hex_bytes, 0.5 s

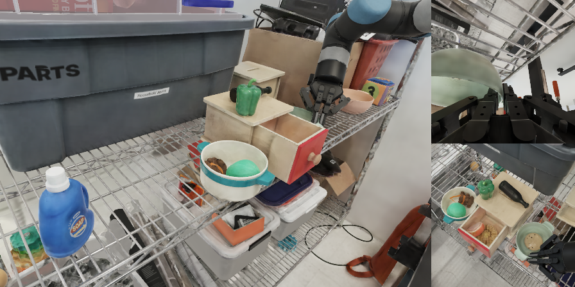R 289 290 642, -24 72 -65, 95 4 -31, 6. Camera 346, 5 51 86, 100 -9 0

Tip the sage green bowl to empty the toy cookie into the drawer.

6C08236DB78598E862FFF
